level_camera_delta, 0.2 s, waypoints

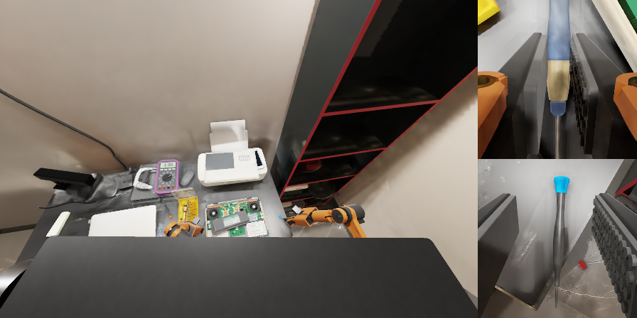R 268 862 284, -26 92 29, 76 0 65, 38. L -205 934 247, 11 96 26, 92 0 -39, 11. Base. Camera 956, 1 79 61, 100 -1 0

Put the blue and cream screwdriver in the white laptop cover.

R501505497499500499499 L500454504500500500489
